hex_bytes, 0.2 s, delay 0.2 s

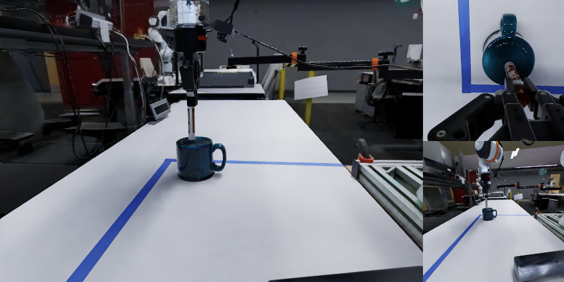R -49 96 664, -1 100 0, -12 0 -99, 18. Camera 293, -1 29 96, 100 2 0

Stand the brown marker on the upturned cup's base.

800800800800800800FF3
